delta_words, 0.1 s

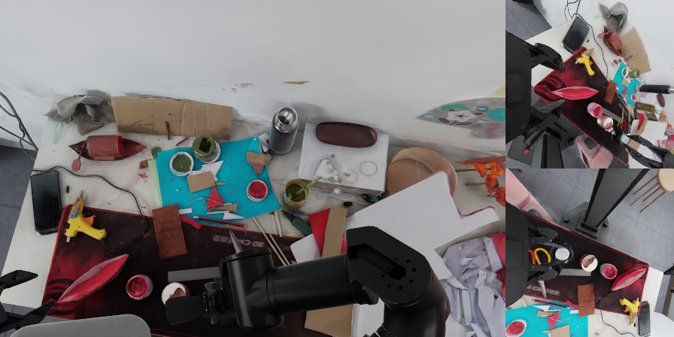R -101 1089 -33, -30 95 -7, -20 1 98, 32. L -496 1089 -2, 49 79 36, 59 0 -80, 71. Camera 1207, 0 96 26, 100 0 0

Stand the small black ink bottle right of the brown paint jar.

R down 5 near 1 tipaway 0 close 13 L right 0 open 1
